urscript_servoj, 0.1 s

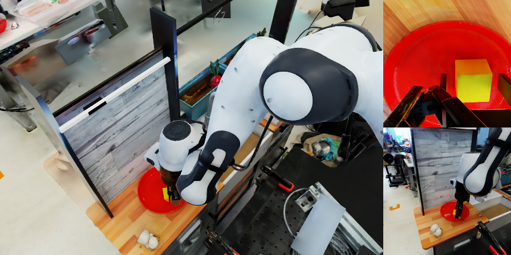R joints -7 56 11 -113 -27 171 -29, 560 98 24, 6 9 -99, -83 56 0, 66. Camera 219 348 916, 43 -44 -79, -72 -70 0
servoj([-0.1156, 0.9693, 0.1930, -1.9665, -0.4793, 2.9758, -0.5092])
rq_move(62)

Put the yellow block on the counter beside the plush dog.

servoj([-0.1156, 0.9693, 0.1929, -1.9661, -0.4793, 2.9759, -0.5110])
rq_move(75)
